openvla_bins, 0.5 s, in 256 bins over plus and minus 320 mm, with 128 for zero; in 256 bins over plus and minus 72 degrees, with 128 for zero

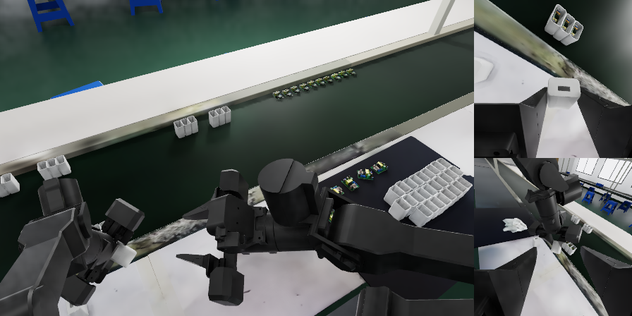R -76 121 469, -93 14 34, 6 -85 53, 58. L -248 193 622, -1 35 94, 49 -81 31, 34. Camera 689, 0 -70 -72

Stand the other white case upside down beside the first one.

128 128 128 128 128 128 172 124 140 137 141 119 160 84
